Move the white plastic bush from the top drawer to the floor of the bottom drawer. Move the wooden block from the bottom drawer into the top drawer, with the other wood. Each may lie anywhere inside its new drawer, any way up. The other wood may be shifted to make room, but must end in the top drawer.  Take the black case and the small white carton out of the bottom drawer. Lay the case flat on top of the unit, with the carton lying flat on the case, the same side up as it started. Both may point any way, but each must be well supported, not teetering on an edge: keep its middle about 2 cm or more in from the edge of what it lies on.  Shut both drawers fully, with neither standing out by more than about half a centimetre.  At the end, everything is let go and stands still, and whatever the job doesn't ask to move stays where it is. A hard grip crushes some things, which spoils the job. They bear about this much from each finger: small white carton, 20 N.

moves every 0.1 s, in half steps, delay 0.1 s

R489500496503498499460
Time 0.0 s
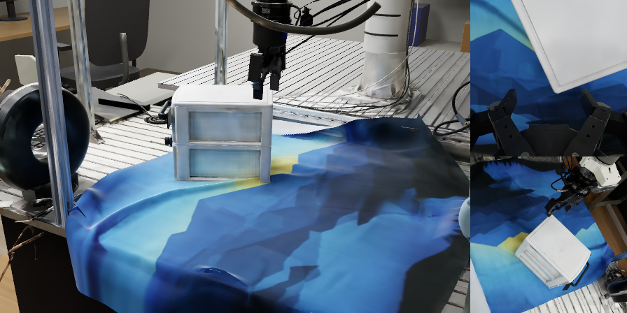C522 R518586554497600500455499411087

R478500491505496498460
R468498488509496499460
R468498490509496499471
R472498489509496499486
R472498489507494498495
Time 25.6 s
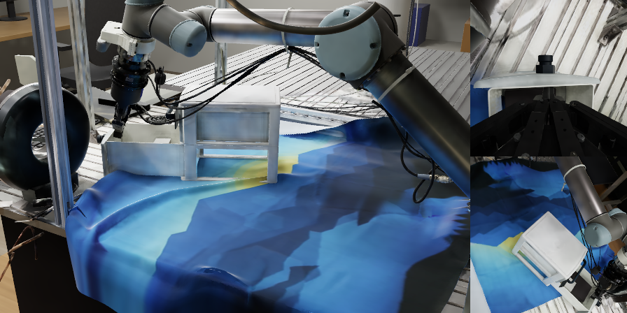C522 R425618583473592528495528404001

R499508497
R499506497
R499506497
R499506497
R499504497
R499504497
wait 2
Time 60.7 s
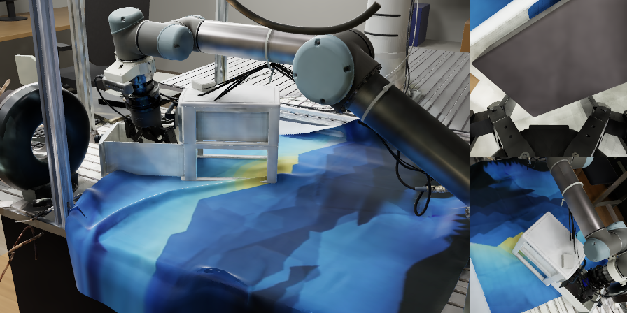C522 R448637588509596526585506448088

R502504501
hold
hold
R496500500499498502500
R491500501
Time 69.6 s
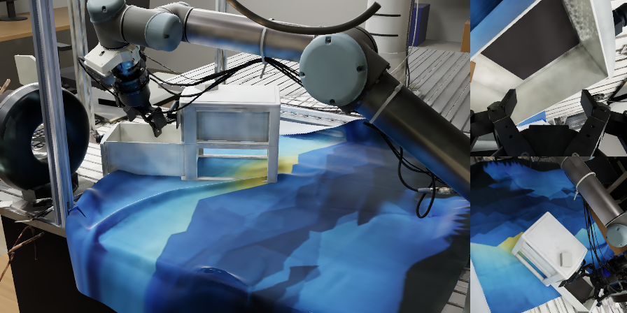C522 R443617588511585552578525443087

R514528497506508489500
R511528498501506492500
R512530502497500492500
R509528504494498493500
R513528505493498497500
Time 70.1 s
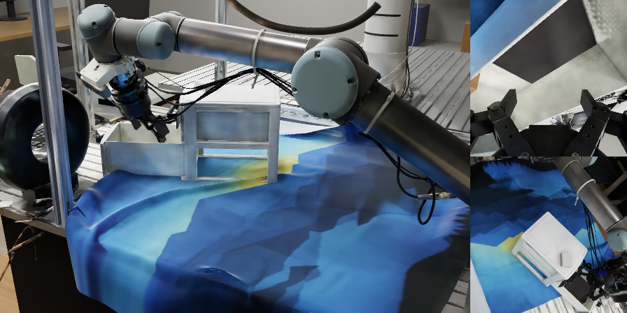C522 R447623588518584552578520441087

R513526501491500501500
R511520500493500502500
R503514499492498503500
R501518498490496503500
R501518498490494503500
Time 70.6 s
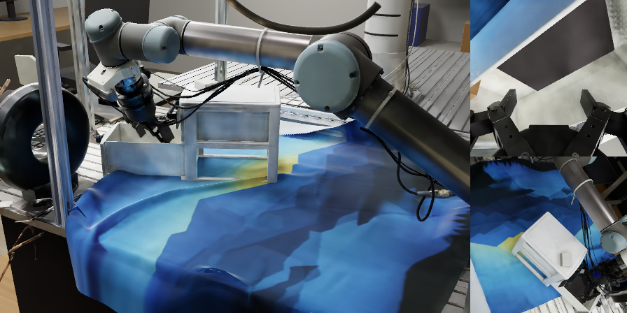C522 R449628588516587546579516441087

R500516500490494503500
R498514499492496503500
R498516499493496502500
R496514499493496502500
R498512499494496500500
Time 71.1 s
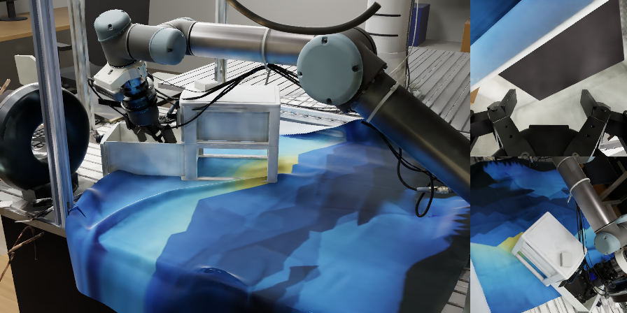C522 R449632588514590541581514443087

R497510501
R496510500498496499500
R496514500
R496514499496496499500
R498512499
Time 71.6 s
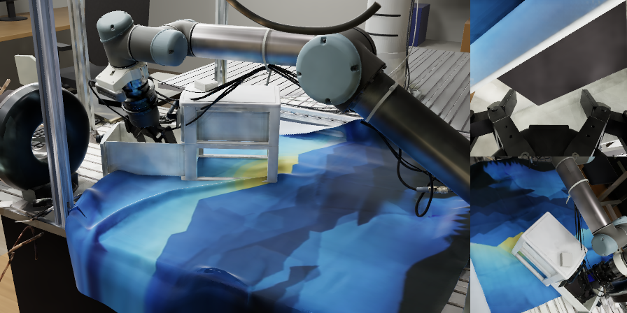C522 R449633588513591539582512444087

R498512499
R498510499497498501500
R498510499
R498510499
R496504500498498499500
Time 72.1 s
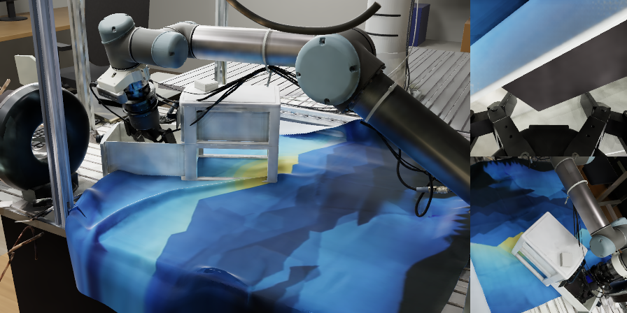C522 R449635588513592538583511445087

R496504500
R497508501
R498510499498498499500
R498512499
R496510499
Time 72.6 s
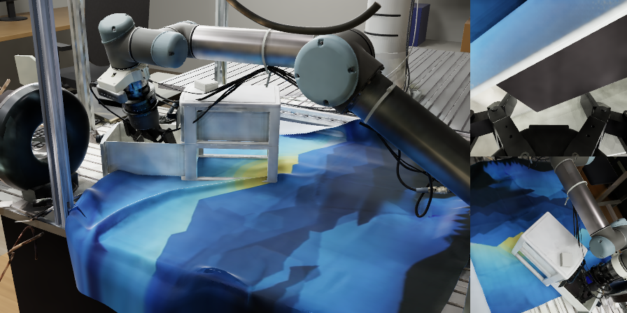C522 R448636589513592537584510446087

R498510499498498499500
R498510499
R498508499
R498508499
R498506499
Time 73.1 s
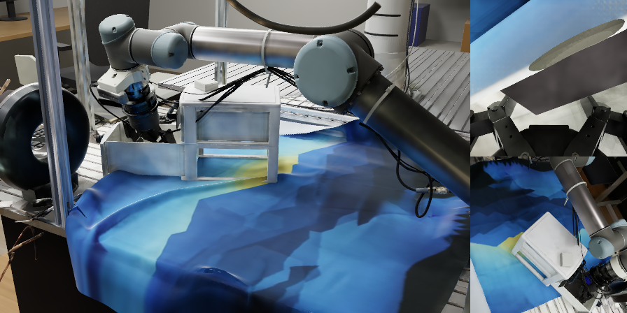C522 R448636589513592537584509447087

R498504499
R498504499
R498504499
hold
hold
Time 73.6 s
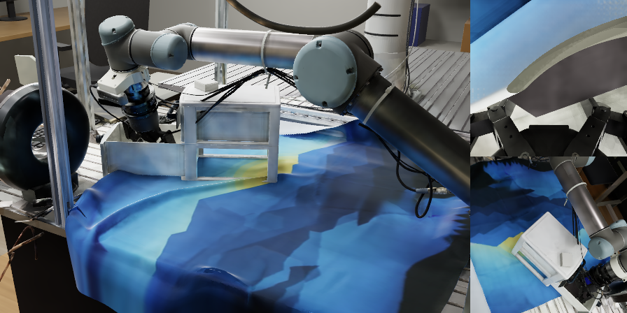C522 R448637589513592536584509447087

R496502499
R494500500
R492500499
R492500499
R492500499
R492500499
R494500498
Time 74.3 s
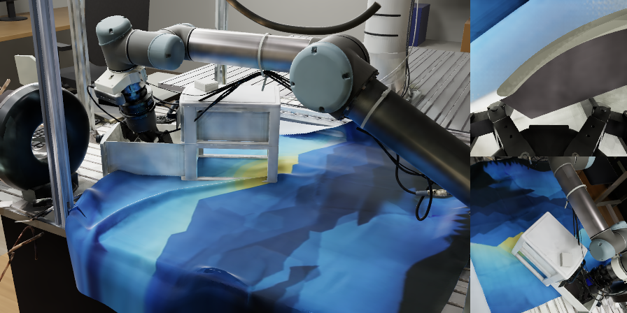C522 R446637589513592536584509447087

R496500499
R496500499
R494500498
R494500498
R494500498
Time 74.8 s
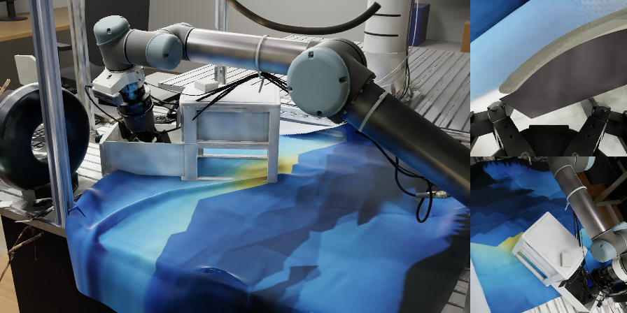C522 R445637589513592536584509447087

R494500500
R494500500
R494500498
R494502498
R496502499
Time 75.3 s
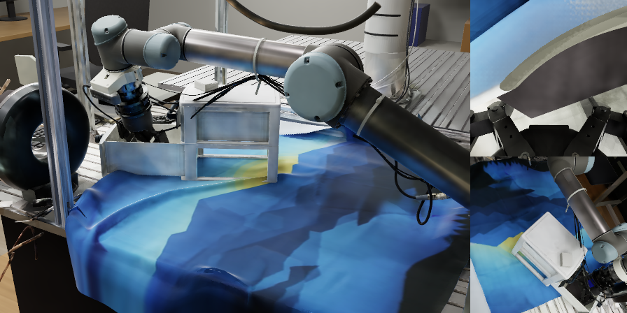C522 R444637589513592536584509447088

hold
hold
hold
R485474494503484499500
R474448490505470498500
R457422488507458498500
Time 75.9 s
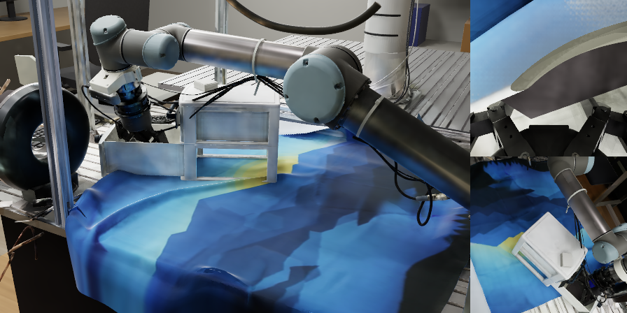C522 R441632588510592539590509457088

R456414487507458498500
R449418487507456498500
R447424486509456499500
R446440486506456500500
R446450486504456501500
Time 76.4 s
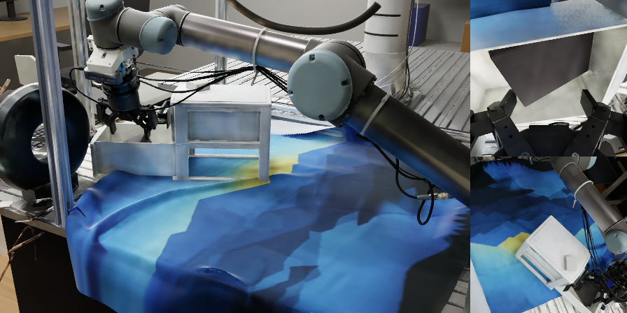C522 R431618586498589545599509488088

R466472489502472501500
R483482494501488503500
R499494497
R499494497
R501494498
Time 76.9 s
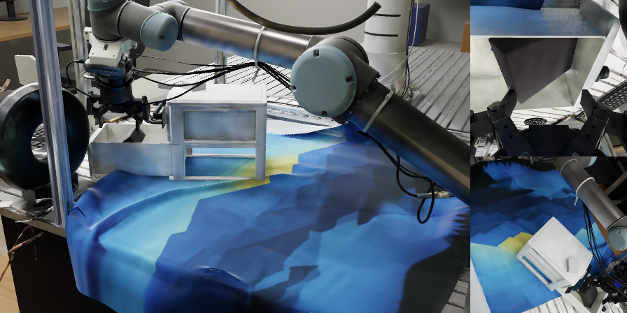C522 R426615585492589545600509500088

R501496498
R501496498
R498494499
R498496499
hold
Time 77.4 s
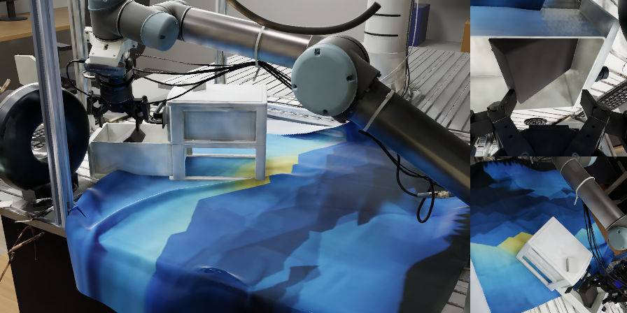C522 R426614584491589545600510500088

hold
hold
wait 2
R483482500492496510500
R464464499484490520500
R445454498478486530500
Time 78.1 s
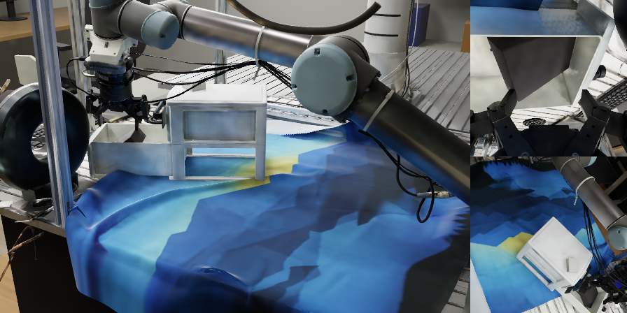C522 R424613584486591540599515502088

R440454501477488532500
R450468502480492524500
R461478502485496518500
R470492501486496514500
R469492503486496514500
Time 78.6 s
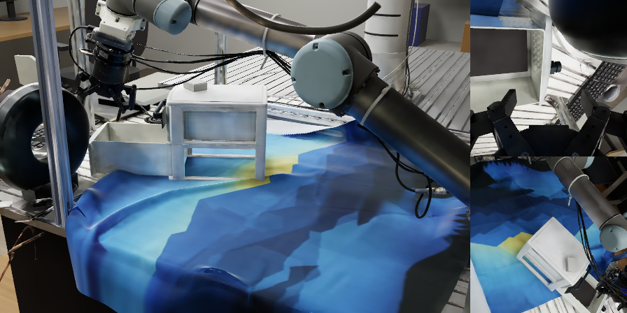C522 R413606584467591525594533504088

R468492505485496516500
R466496504485498516500
R471498504485498516500
R487478499486498514471
R505470493487498512471
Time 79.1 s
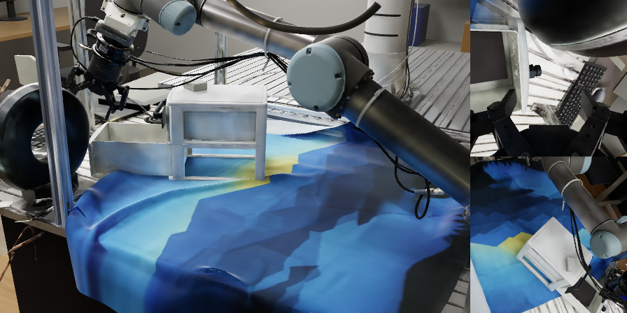C522 R406605584455588513589545502087

R521474489490500503471
R523484490493500497487
R527498491494500493500
R524502492494500493500
R524502492496500494500
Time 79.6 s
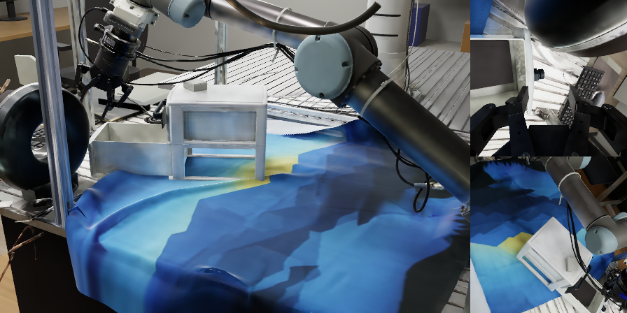C522 R411602581456590507590544499058

R520496493498500495500
R519502494498500495500
R515496495497502497500
R514496497
R510496497499502497500
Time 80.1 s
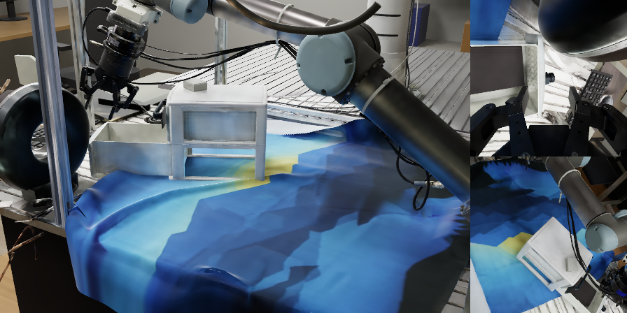C522 R415603580459591505591541498058

R510494497
R509494499499500497500
R510502495
R508494497497500497500
R510500497
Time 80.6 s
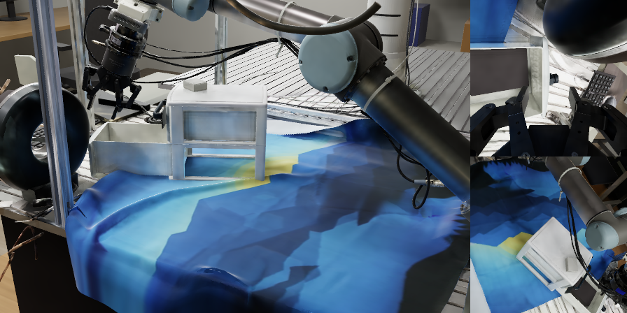C522 R417603579461592504592539497058

R509496499
R509502499
R506494500498500499500
R504494500
R504496500
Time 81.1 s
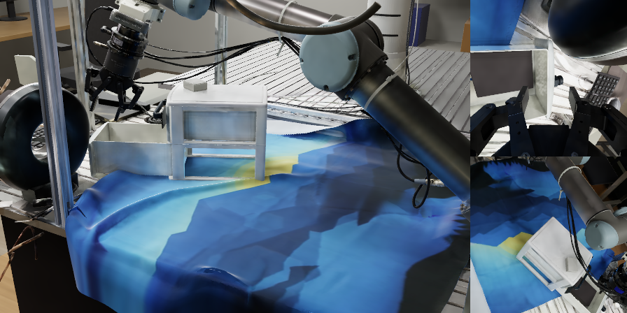C522 R418603578462593503593538496058

R507502498
R506494500
R506494500501500498500
R504494500
R506496500
